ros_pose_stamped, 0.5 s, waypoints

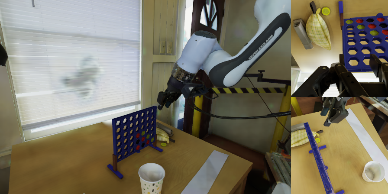R 582 2 266, 47 -20 -86, 39 92 -1, 47. Camera 363 636 479, 43 -87 -25, -89 -45 1
pose: {position: {x: 0.5817, y: 0.0023, z: 0.2656}, orientation: {x: 0.189, y: 0.946, z: -0.057, w: 0.258}}
gripper: {position: 0.0466}

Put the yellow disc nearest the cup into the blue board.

pose: {position: {x: 0.5728, y: -0.0463, z: 0.2096}, orientation: {x: -0.103, y: 0.988, z: 0.013, w: 0.116}}
gripper: {position: 0.0465}
